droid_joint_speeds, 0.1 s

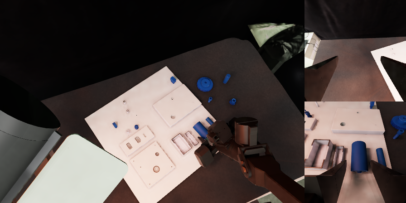R joints -12 74 18 7 -21 -23, 288 -252 30, 67 21 -71, 31 -95 0, 48. L joints -1 71 73 -44 0 1, 354 242 279, 74 -2 -67, -4 -100 -1, 86. Camera 151 -6 778, 39 -14 -91, -36 -93 -1

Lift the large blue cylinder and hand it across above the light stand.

[0.00, 0.05, -0.03, 0.09, 0.01, 0.01, 0.43, 0.00, 0.00, 0.00, 0.00, 0.00, 0.00, 0.00]
